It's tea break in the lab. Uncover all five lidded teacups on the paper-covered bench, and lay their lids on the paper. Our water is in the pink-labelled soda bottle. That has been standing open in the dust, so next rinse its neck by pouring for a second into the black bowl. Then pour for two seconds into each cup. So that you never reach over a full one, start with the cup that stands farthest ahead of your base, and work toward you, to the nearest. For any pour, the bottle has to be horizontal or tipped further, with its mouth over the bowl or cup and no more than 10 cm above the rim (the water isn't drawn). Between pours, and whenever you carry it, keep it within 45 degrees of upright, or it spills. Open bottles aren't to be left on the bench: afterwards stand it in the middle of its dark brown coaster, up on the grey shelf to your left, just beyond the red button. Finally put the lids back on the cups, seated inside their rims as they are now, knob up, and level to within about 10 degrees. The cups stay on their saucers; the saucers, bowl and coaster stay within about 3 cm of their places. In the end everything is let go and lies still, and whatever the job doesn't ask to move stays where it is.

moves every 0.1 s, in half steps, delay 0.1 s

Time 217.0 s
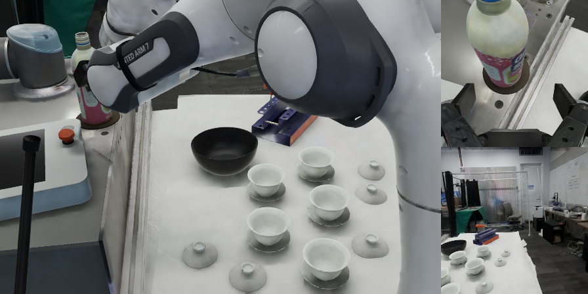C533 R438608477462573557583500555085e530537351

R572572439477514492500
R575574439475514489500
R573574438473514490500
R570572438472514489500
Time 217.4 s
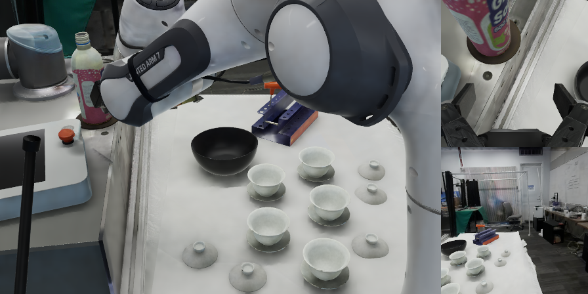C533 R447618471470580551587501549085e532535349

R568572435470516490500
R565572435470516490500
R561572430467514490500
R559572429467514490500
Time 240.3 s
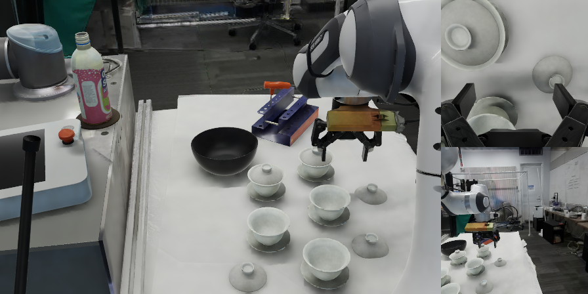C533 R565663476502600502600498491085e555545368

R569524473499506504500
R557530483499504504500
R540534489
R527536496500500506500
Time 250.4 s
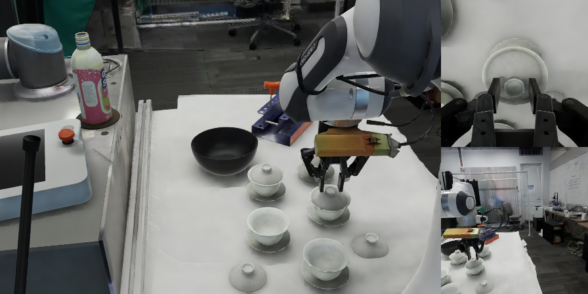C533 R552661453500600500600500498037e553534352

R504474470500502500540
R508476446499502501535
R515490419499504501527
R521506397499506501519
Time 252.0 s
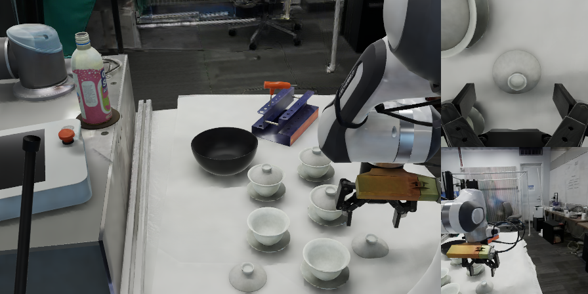C533 R569670431501600498599499489085e556529343

R506526489503500503500
R506528489
R506526489
R506524489
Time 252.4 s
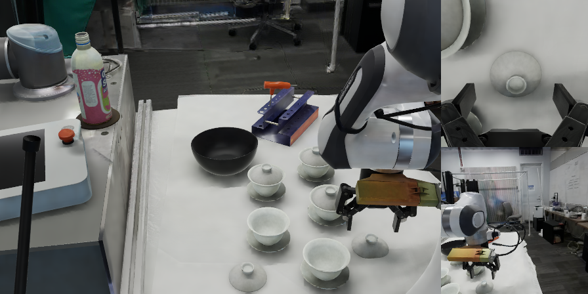C533 R569673431501600499599499489085e557530344

R503516489
R503510489
R501506490
R501504490
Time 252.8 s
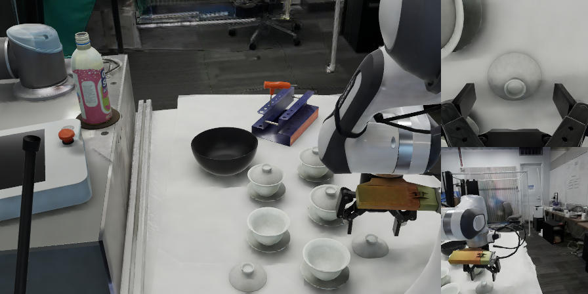C533 R569675431501600498599499489085e557531346

R501504490
R500504489
R497502492
R494498494
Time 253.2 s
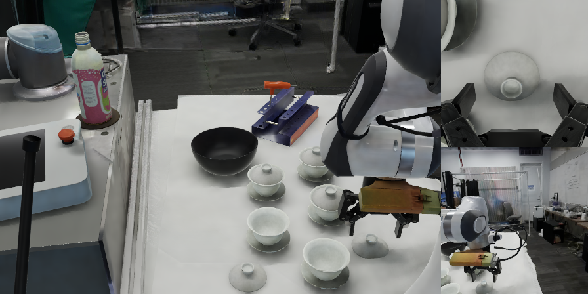C533 R570676430501600499599499489085e557531346

R493496499
R494494500
R497494500
R500494500
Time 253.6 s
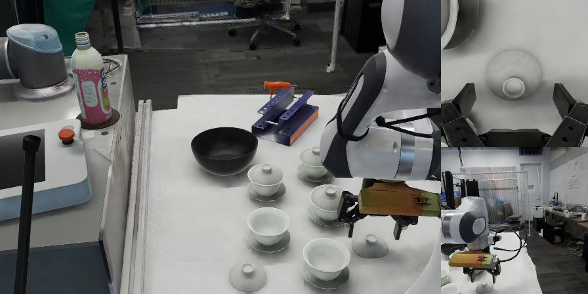C533 R569676429500600500599500489085e557531346

R501496499
R500496497
hold
hold
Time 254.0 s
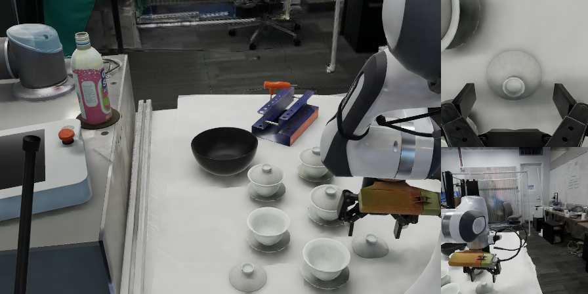C533 R569675430500600500599500489085e557530345

hold
hold
hold
R500500500499500499460
R499500501499500499460
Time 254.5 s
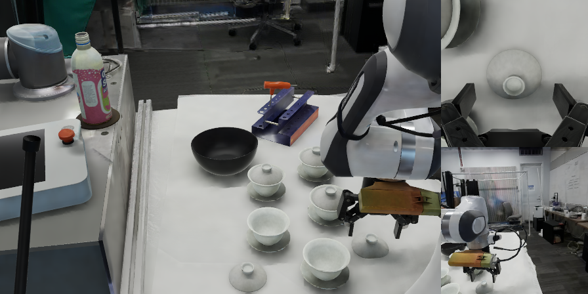C533 R569675429500600500599500489083e557530345

R499500501499500499460
R500500503499500499460
R500500503499500499460
R500500503499500499460
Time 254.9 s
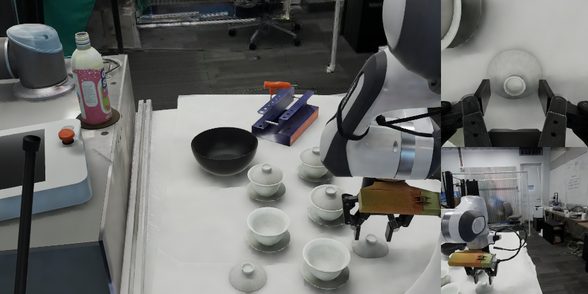C533 R569675429500600500599500489051e557530345

R500500503499500499460
R500500503499500499462
R501500504499500499471
R501500504500502500475
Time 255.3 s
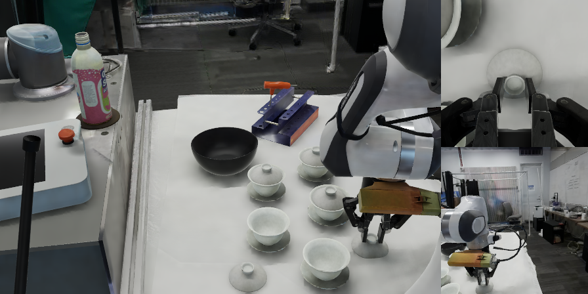C533 R569675429500600500599500490025e557530345

R501500504501502499475
R501502504500500500475
hold
hold
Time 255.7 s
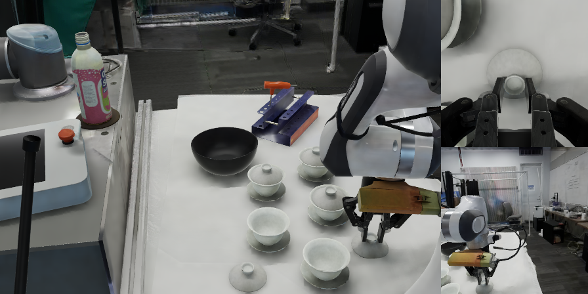C533 R569675429500600500599500489025e557530345

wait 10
R500484500
R500470500
R497436497
R494404494501496499490
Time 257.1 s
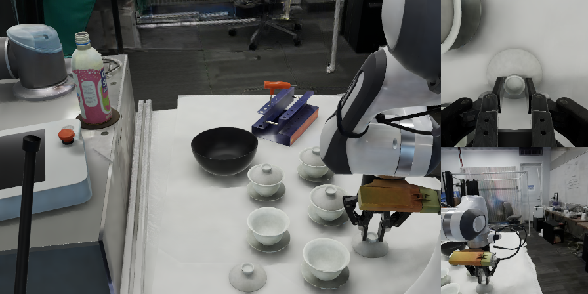C533 R569674430500600499599500489025e557530344

R480384483503492500490
R469378472504490499490
R449396455504488499490
R438418441503488497490
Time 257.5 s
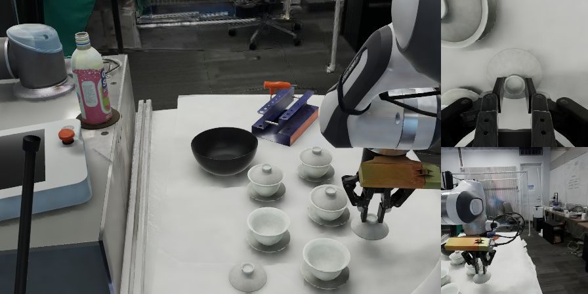C533 R567661430499600499600501492025e556527336

R425448428501488499490
R421470421501488499490
R432482430503492497490
R432492430503494497490
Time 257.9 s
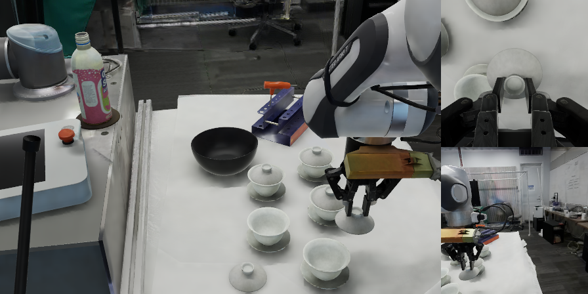C533 R556653424499600498600501500025e554524325

R435496432
R439500437504498499490
R456498451
R467506462507502499490
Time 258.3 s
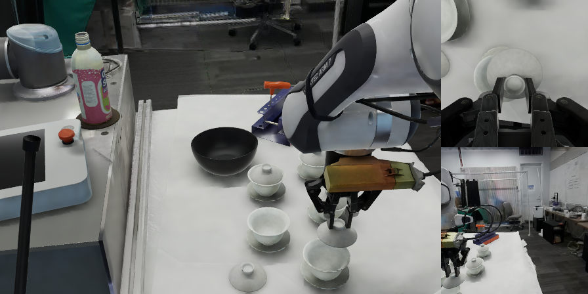C533 R547654416500600497600500505025e553523319

R476514470507504499490
R477520475507504499490
R482516479506504500490
R487516484506504500490
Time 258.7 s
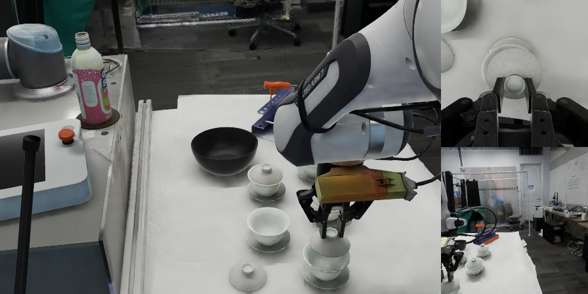C533 R543656413500600497600500505025e552523317

R491516492506504500490
R494520494506504500490
R494522494506504500490
R493526496506504500490
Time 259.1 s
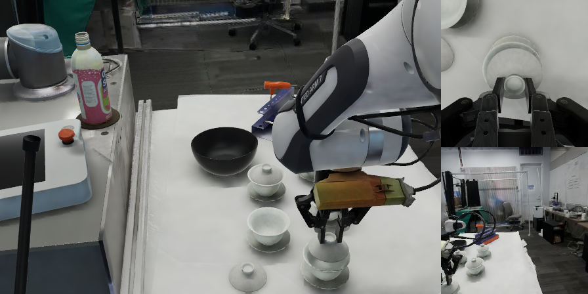C533 R543658412500600497600500506025e552523318

R494526497506504500490
R494522497506504500490
R494514497506504500490
R494510497506504500490
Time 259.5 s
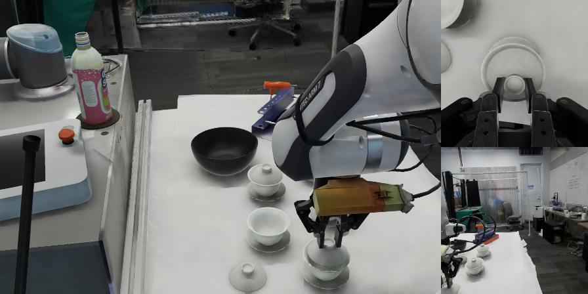C533 R543660412500600497600500506025e552523320

R496506496506504500490
R496504496506504500490
R496504496506504500490
R496504496504504499490
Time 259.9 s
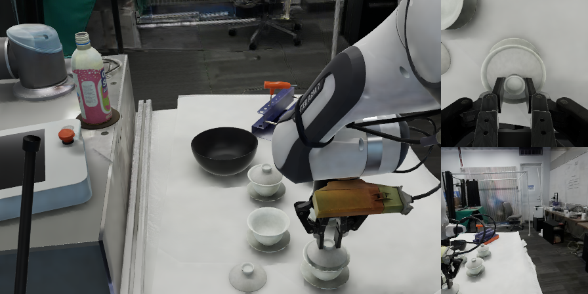C533 R542661412500600498600500505025e552523320

R497500494
R500498497
R504496499
R507494499
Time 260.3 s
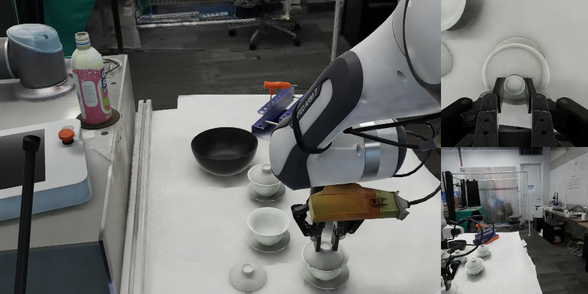C533 R541662411500600500600500504025e552523320

R507494499
R504496499
R504498499
R501498499
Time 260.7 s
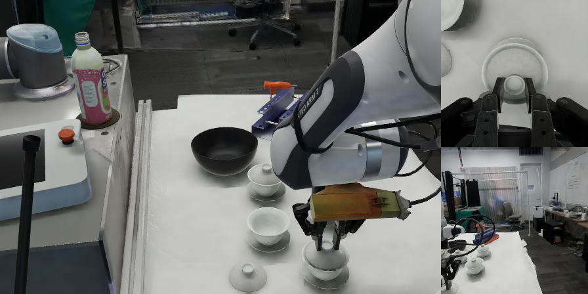C533 R542661411500600500600500503025e552523319

hold
hold
hold
hold
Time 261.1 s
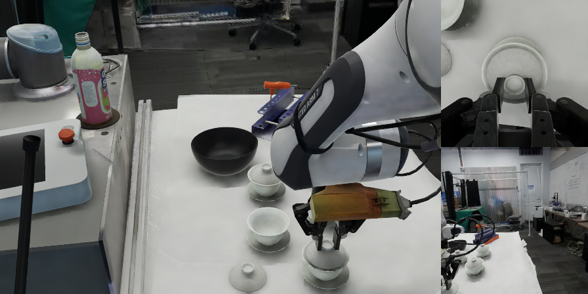C533 R542661411500600500600500504025e552523319

R501500499499500501540
R500498500499500501540
R500488500499500501540
R497476500499500501540
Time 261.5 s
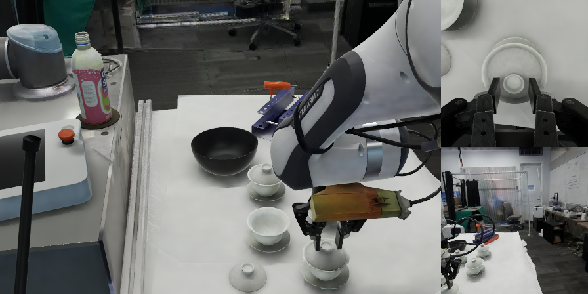C533 R542661411500600500600500504037e552523319

R482468499499500501540
R465462502499502501535
R435474503499502501527
R410486503499504501519
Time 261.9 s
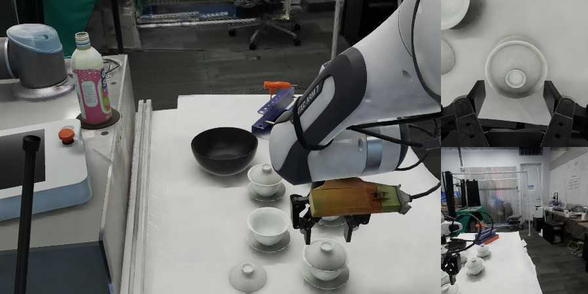C533 R541658411501600501600499504070e551523316

R410498503497504503510
R404512503496506504500
R401522506496508504500
R400530510496508504500
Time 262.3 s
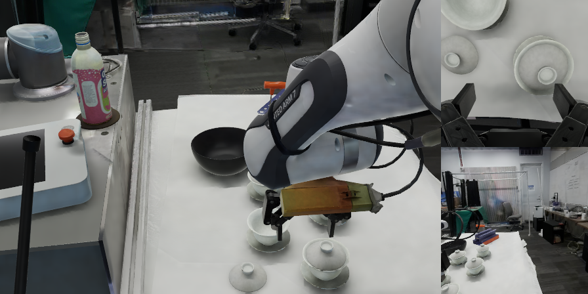C533 R530656410502600502600498503085e550523315

R394542513494508506500
R394550516496508507500
R405552519497506506500
R421558517497506506500
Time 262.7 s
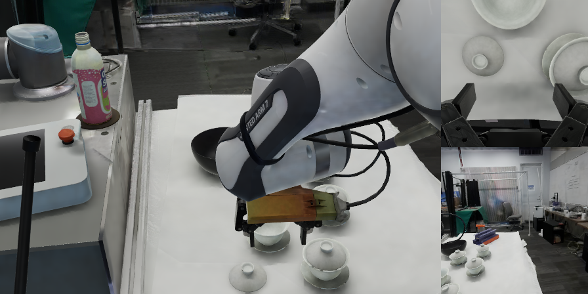C533 R517660410502600501600498500085e547523320

R435560517496504504500
R449556517
R456552519
R463540517
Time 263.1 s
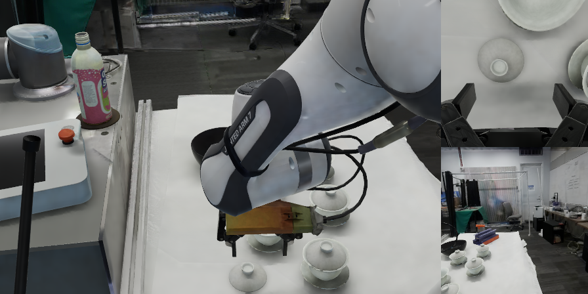C533 R510666410501600500600499498085e546525328

R470536516
R475532514
R476532513
R477532511
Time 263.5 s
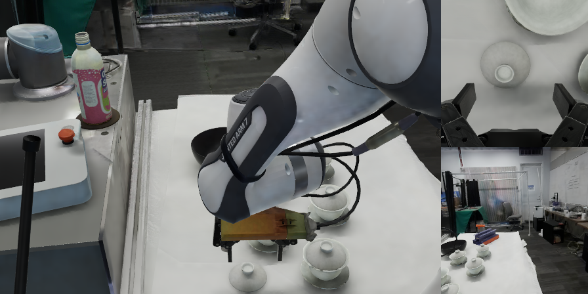C533 R508670411501600500600499498085e545526333

R477534511
R477534511
R480528511
R480522511
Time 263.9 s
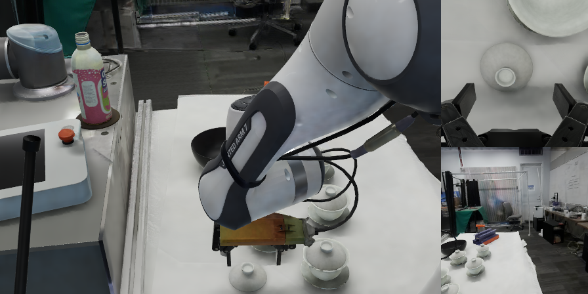C533 R508673410501600500600499498085e544527335

R482516513
R482514513
R483514511
R483514511
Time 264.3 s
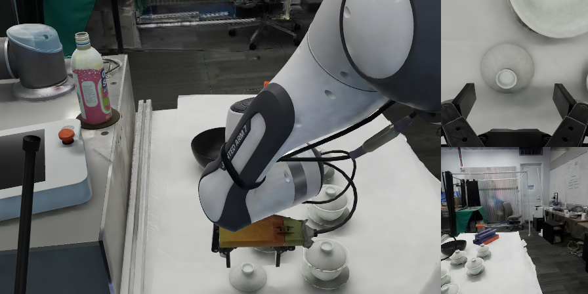C533 R507674411501600500600499498085e544527336

R484514510
R492510509
R497506506
R501502504
